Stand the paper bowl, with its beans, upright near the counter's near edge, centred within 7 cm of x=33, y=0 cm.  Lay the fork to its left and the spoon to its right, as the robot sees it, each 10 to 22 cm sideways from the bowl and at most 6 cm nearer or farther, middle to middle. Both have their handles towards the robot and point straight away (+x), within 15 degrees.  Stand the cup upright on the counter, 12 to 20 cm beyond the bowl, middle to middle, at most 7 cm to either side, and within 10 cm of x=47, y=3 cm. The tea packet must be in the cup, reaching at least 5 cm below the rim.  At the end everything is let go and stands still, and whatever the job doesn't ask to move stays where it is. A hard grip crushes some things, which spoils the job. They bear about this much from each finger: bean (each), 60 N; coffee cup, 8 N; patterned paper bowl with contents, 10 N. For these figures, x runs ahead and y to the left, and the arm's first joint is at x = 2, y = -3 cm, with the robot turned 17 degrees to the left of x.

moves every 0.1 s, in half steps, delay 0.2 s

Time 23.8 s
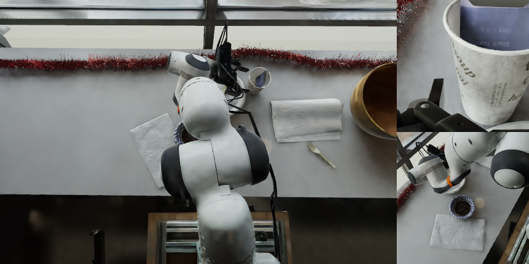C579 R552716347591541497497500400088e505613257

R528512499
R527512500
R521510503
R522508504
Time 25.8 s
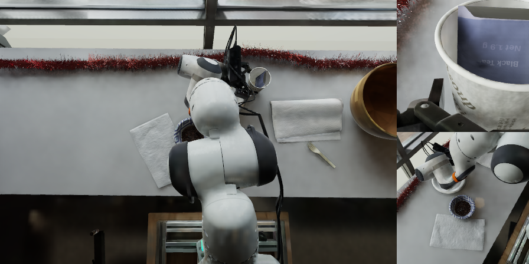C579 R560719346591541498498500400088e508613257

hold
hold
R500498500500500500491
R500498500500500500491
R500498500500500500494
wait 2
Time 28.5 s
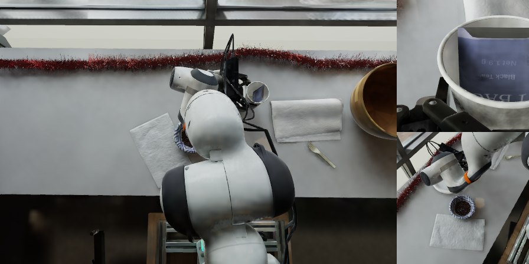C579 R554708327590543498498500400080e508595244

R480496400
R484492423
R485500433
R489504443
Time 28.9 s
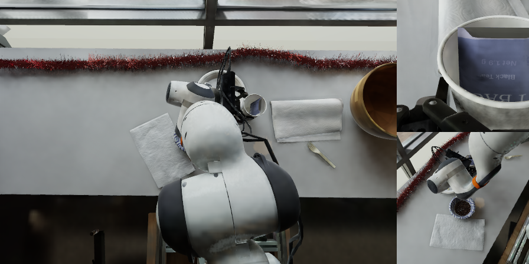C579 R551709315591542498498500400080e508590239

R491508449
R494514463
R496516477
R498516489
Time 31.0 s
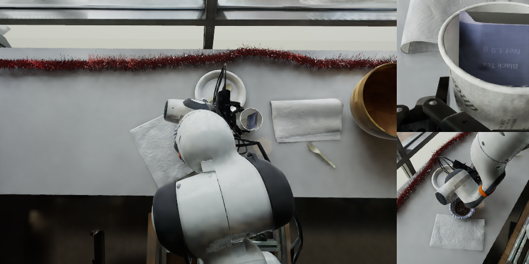C579 R549718304591541499498500400080e506591240

hold
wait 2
R499500499499500501508
R499500499499500501508
R499500499499500501506
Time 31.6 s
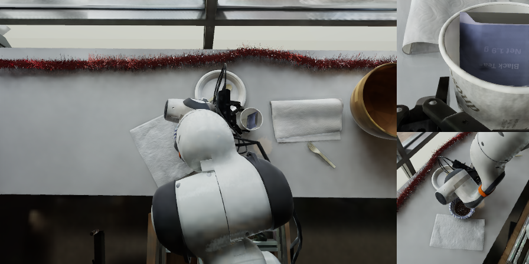C579 R549718305591541499498500400081e506591240

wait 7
R487496498
R475492499
R449486500
R428478497
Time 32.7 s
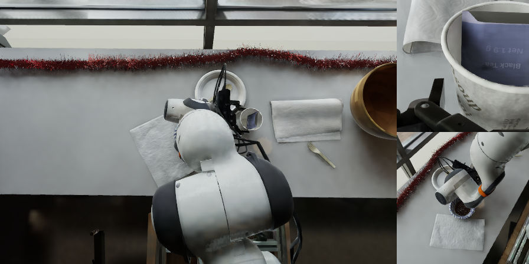C579 R549718305591541499499500400088e505591240

R425456497
R431436495
R438424491500504506500
R444422486499506514500
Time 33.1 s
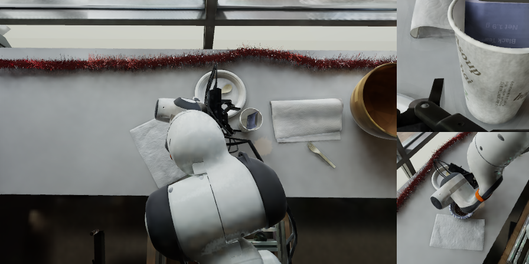C579 R540716306590543500500500400088e503590239

R435438478498506528500
R424456472499506538500
R441474473500504533500
R438490470499502535500
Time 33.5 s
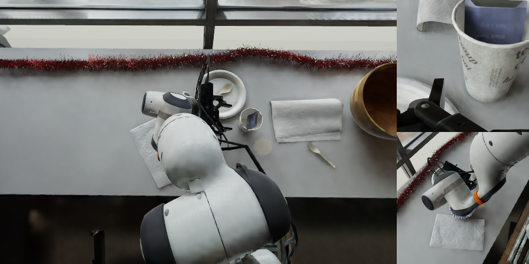C579 R529708306586550499498500400088e503586233

R432500467501502540500
R444504467498504534500
R438500467501504537500
R430500466499504541500
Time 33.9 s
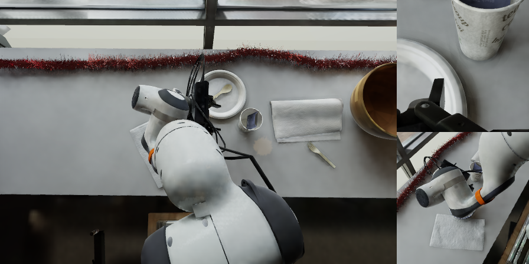C579 R518707305576565498497501400088e505581227

R442500469499502535500
R437498468501502537500
R430500466502502541500
R442500469501502534500
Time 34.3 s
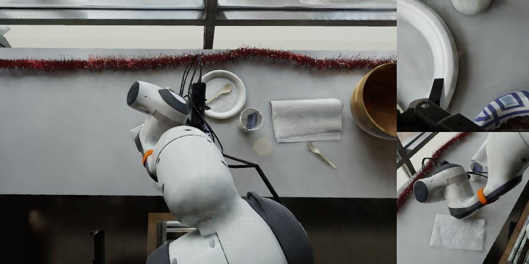C579 R507708303562578498496501400088e506578222

R438498467501502537500
R430500466499502541500
R442498469499502535500
R438498467501502537500
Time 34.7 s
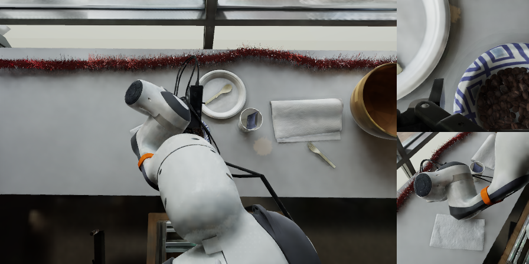C579 R496709301546589498495501400088e508576218

R435500467501502537500
R442500469501502534500
R448500469501502531500
R456500472500502527500
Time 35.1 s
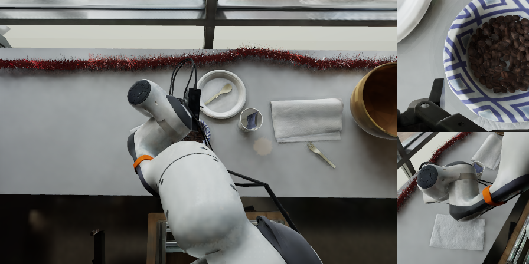C579 R485710299527596499494501400088e509575215

R462498472500502524500
R469498474502502520500
R476498476501502516500
R481498476499502514500
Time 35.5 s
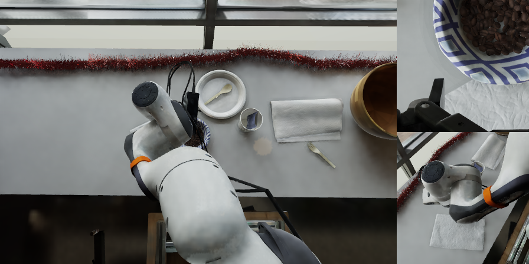C579 R476711298514599500493501400088e509574213

R484498476499500511500
R486498478499500511500
R486498478499500511500
R486498478499500511500
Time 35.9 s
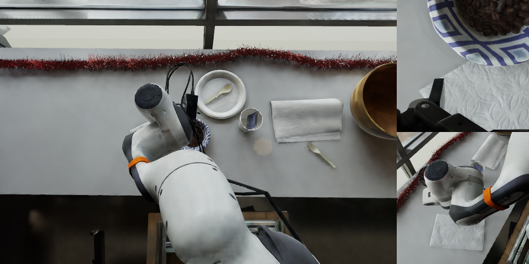C579 R472711297507600500492501400088e509574212

R493498480500500508500
R498498480
R502498482
R505496482
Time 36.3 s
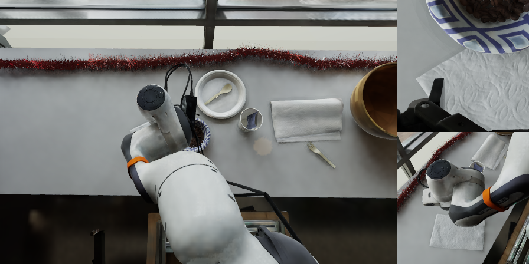C579 R470711296502600501493501400088e509574212

R505496482
R505496485
R503496489
R502498493
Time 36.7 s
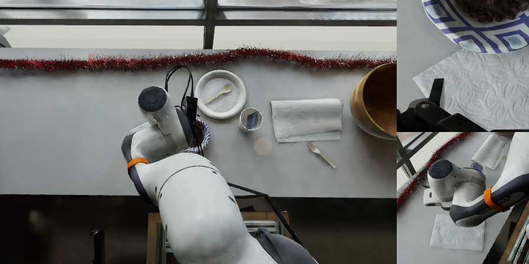C579 R470711295501600500492500400088e509573211

hold
hold
hold
R498502504
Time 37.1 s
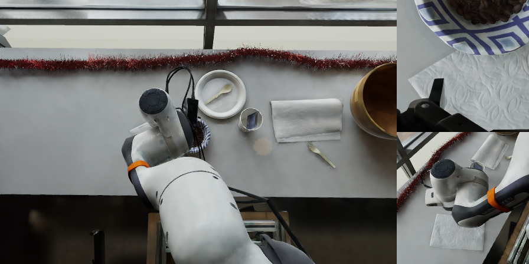C579 R470710294501600500492500400088e510573209

R497502503
R497502503
R497502503
hold
R497502503
R497502503
R489512502500500500460
R479524503500500500460
R467544502500500500460
R459564502499498499460
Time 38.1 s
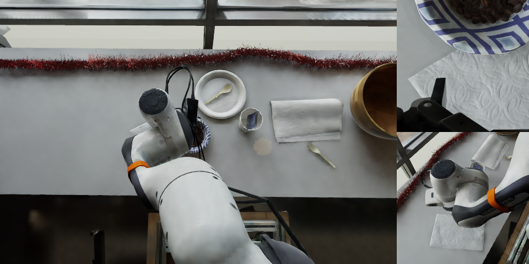C579 R470711294501600501493501400081e509573210

R463578504499500499462
R470586505499502496471
R488578511499504496481
R503566516500508497490
